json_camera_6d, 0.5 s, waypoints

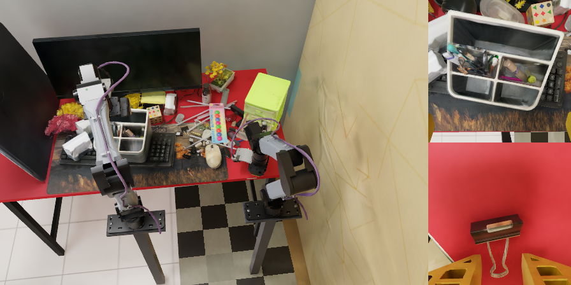R 172 101 1458, 3 44 90, 28 -87 41, 25. L -353 -103 1248, -3 13 99, 99 -10 5, 93. Camera 1265, 0 -58 -82
{"right": {"position": [0.172, 0.101, 1.458], "rotation": [-0.958, -0.244, 0.149, 0.284, -0.867, 0.410], "gripper": 0.025}, "left": {"position": [-0.353, -0.103, 1.248], "rotation": [-0.109, -0.986, 0.130, 0.994, -0.103, 0.047], "gripper": 0.093}}

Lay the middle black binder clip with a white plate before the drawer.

{"right": {"position": [0.150, 0.059, 1.412], "rotation": [-0.944, -0.291, 0.156, 0.330, -0.855, 0.399], "gripper": 0.025}, "left": {"position": [-0.353, -0.103, 1.248], "rotation": [-0.108, -0.986, 0.130, 0.994, -0.103, 0.047], "gripper": 0.093}}
